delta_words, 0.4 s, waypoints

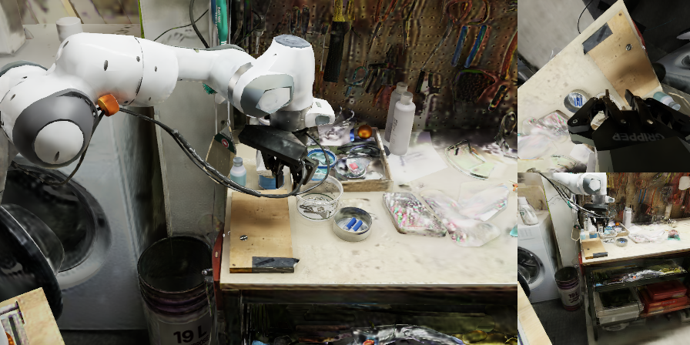R 65 796 1013, 1 100 -1, -81 1 59, 42. Camera 913, 0 60 80, 100 0 0

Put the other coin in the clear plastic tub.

R left 96 down 61 near 63 tipaway 1 ccw 1 tipleft 1 open 10
